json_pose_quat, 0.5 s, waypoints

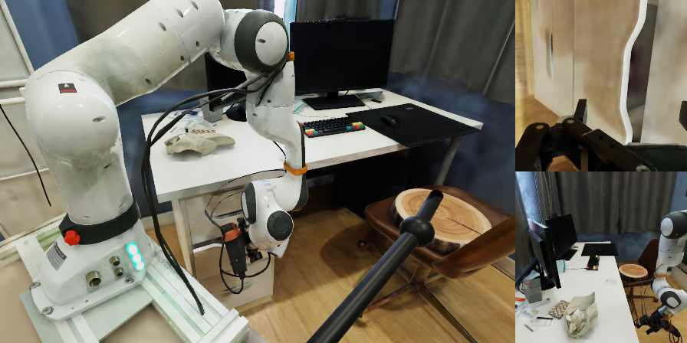R 378 19 -201, 22 63 -74, 27 69 67, 88. Camera -121 -514 523, 62 58 -52, 68 -73 0
{"arm": {"position": [0.378, 0.019, -0.201], "rotation": [0.057, 0.169, 0.919, 0.353], "gripper": 0.088}}

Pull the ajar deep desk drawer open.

{"arm": {"position": [0.387, 0.035, -0.261], "rotation": [0.075, 0.185, 0.902, 0.383]}}
